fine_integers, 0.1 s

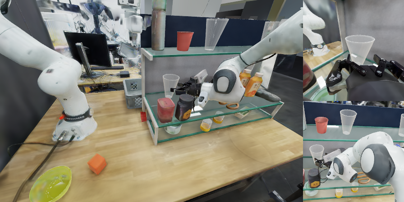R 772 250 212, 79 59 -19, 60 -80 0, 89. Camera 180 577 537, 80 -25 -55, -28 -96 3
77187,25021,21196,-20419,-6793,-16884,8880

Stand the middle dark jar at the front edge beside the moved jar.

72296,19541,26614,-20336,-6491,-17280,8880
